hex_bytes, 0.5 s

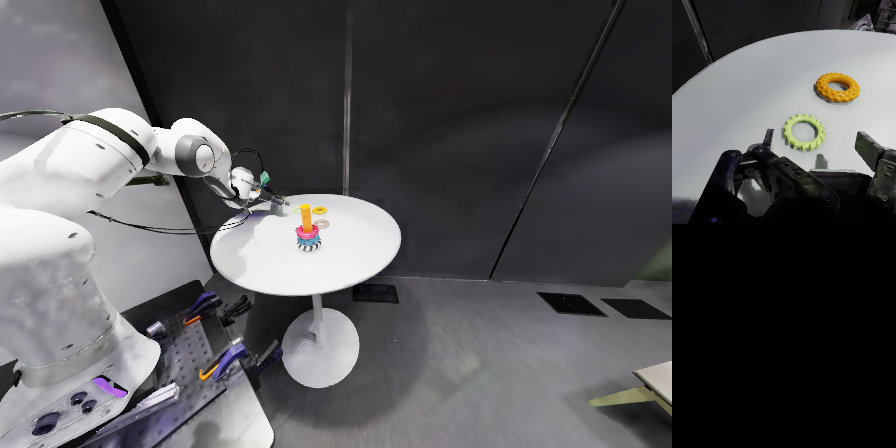R -278 429 1039, 79 50 36, 42 0 -91, 84. Camera 498, 0 49 87, 100 1 0

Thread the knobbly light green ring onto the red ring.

776804A35800800800002
